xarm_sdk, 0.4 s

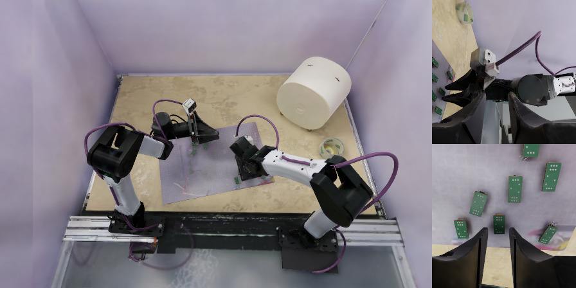R 219 -92 25, 35 11 -93, 34 -94 2, 26. L 312 40 175, 25 -97 2, -13 -1 99, 27. Camera -139 -23 915, 48 7 -87, 8 -100 -3
right.set_servo_cartesian([219.4, -92.2, 25.3, 178.8, -21.4, 20.2])
right.set_gripper_position(253)
left.set_servo_cartesian([312.1, 40.0, 174.8, 88.8, -7.6, 14.4])
left.set_gripper_position(263)

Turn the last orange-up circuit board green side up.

right.set_servo_cartesian([218.2, -98.9, 46.6, 179.2, -21.3, 19.3])
right.set_gripper_position(258)
left.set_servo_cartesian([313.1, 70.6, 206.1, 88.6, -7.9, 14.5])
left.set_gripper_position(850)
